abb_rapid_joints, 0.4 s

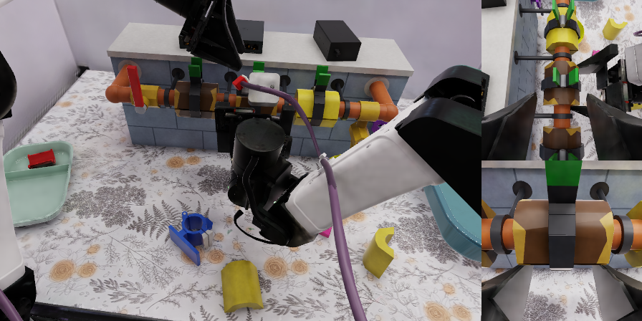R joints 59 113 52 67 57 -6, 362 16 161, 100 4 5, 3 -100 2, 70. L joints -18 110 116 -62 57 49, 374 52 289, 3 -90 -44, -100 -6 4, 59. Camera -113 2 519, 72 5 -69, 11 -99 4
T_ROB_R: MoveAbsJ [58.9,113.3,51.6,67.5,56.8,-5.6], vmax, fine, tool0;
T_ROB_R: g_MoveTo 69.9;
T_ROB_L: MoveAbsJ [-17.9,109.8,115.6,-61.5,57.1,48.9], vmax, fine, tool0;
T_ROB_L: g_MoveTo 59.1;

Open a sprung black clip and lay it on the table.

T_ROB_R: MoveAbsJ [58.5,112.8,51.1,67.7,55.7,-5.9], vmax, fine, tool0;
T_ROB_R: g_MoveTo 29.7;
T_ROB_L: MoveAbsJ [-18.4,109.6,115.6,-60.9,57.0,48.5], vmax, fine, tool0;
T_ROB_L: g_MoveTo 60.1;
